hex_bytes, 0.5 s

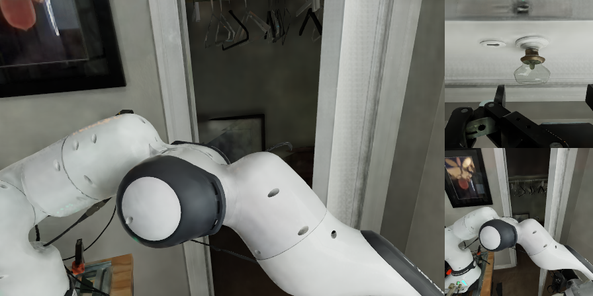R 266 520 482, 2 1 100, 0 -100 1, 85. Camera 647, -2 39 92, 100 6 0

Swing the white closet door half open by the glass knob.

8027FC802800800800017
